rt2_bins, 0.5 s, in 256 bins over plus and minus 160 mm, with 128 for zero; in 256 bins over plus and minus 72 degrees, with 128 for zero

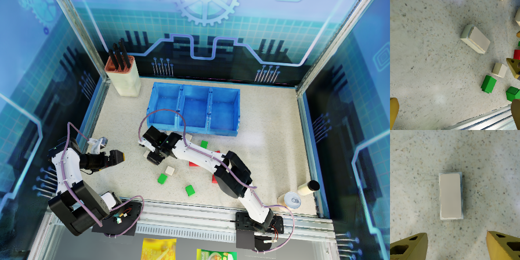R 246 168 79, 16 41 -90, 92 -38 -2, 54. L 179 329 119, 31 -52 -80, 13 -81 58, 96. Camera -84 -30 980, 46 3 -89, 9 -100 1

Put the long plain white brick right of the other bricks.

0 128 128 128 128 127 127 113 128 128 128 128 128 127 2
